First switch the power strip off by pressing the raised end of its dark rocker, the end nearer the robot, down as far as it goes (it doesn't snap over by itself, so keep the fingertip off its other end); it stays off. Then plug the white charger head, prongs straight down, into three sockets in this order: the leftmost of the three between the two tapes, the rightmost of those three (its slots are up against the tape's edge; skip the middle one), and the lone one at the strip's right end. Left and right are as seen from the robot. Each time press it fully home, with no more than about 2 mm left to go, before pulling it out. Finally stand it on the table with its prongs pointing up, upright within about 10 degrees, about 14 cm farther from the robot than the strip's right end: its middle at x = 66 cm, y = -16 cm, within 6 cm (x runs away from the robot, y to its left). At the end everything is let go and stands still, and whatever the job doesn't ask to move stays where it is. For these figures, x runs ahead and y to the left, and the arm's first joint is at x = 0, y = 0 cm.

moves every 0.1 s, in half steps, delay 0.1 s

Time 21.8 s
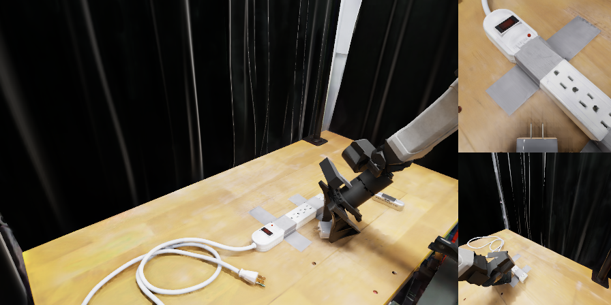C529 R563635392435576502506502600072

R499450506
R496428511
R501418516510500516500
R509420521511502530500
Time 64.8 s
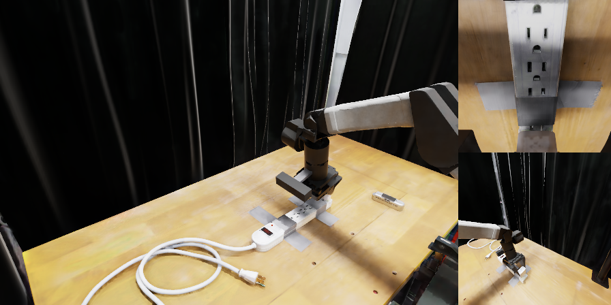C529 R569624420519596521438495578038

R499574476485500495490
R499586469481500496490
R499590469481500498490
R501600465477500499490
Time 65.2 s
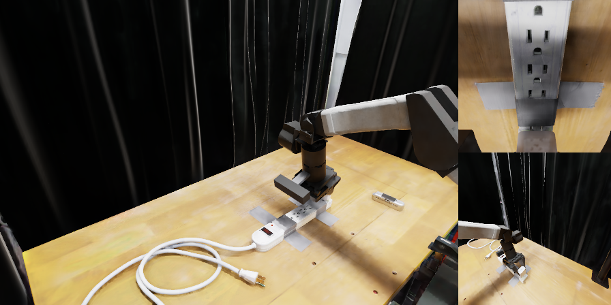C529 R568624420523595523437496578038

R500606461476500501490
R501612459474500502490
R501614459472500502490
R500618455470500504490
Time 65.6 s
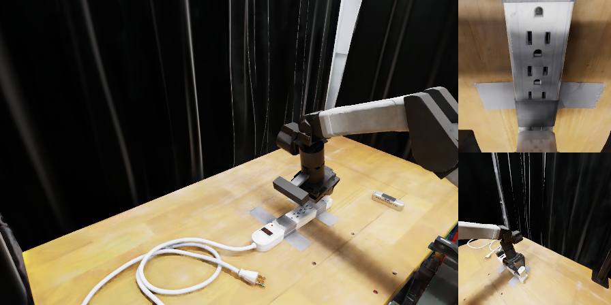C529 R568625420525594524437497578038

R500612453470500504490
R500500500500500500490
R500500500500500500490
R500504498
R499506496
R499532486490500502490
R497552476485500505490
R497568470479500507490
R498580464475500506490
R498582464475500506490
R495592460473500508490
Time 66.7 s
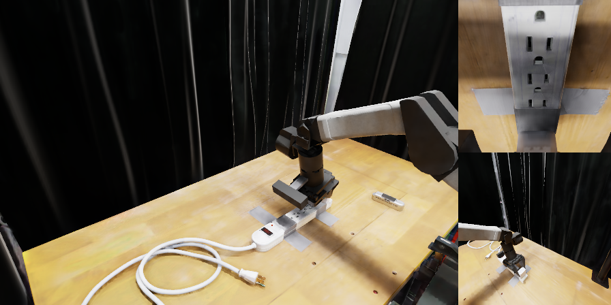C529 R568627420526594523437498578038

R497598458471500508490
R498604453469500509490
R498604451469500509490
R499610449467500509490
R498614445465500508490
R498620443465500508490
R497624441463500510490
R499626441463500510490
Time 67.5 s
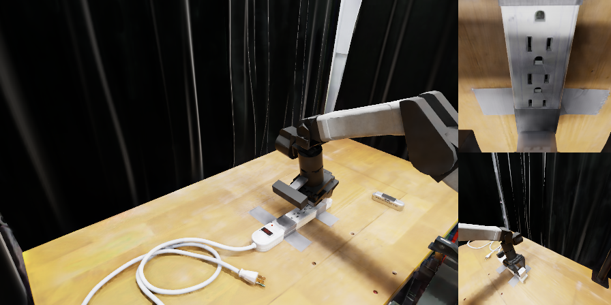C529 R568627420526594523437498578038

R499626441463500510490
R499626441463500510490
R499624441463500510490
R499624441463500510490
R499626439463500510490
R499624441463500510490
R499624441463500510490
R499626441463500510490
R500598453471500506490
R499572466479500505490
R499548478486500503490
R500522490494500501490
R497476505502500502490
R494432520511500504490
R490410527518500506490
R489388533522500507490
R488372537524500507490
R488358539526502509490
R489360541528502508490
R489368541528502508490
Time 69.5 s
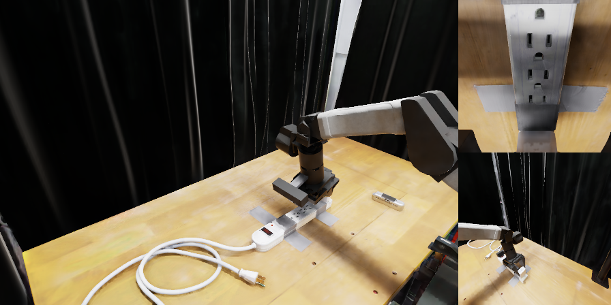C529 R568625420525594522437499578038

R489370541528502508490
R489370541530502508490
R489374541530502506490
R490374539530502506490
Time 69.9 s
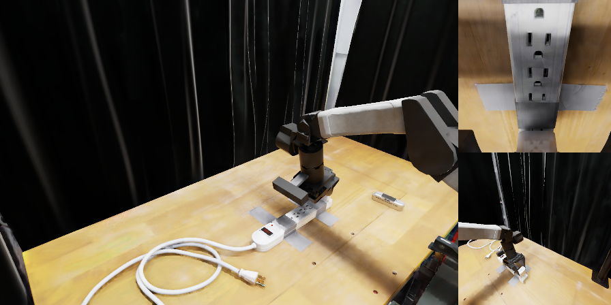C529 R568625420525594522437499578038

R491376541530502506490
R487404534524500509490
R492472510508500507490
R496538491490498502490
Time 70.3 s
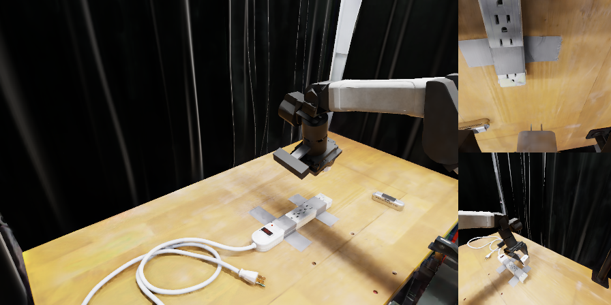C529 R567602427523589538438483577038

R499564484484498500490
R499564484484498500490
R499560484485498499490
R499548486487498499490
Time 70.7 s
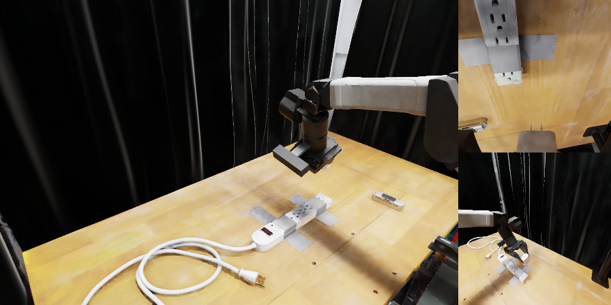C529 R567604427523590537438484577038

R498526492494500499490
R498504498
R500494502
R500492502
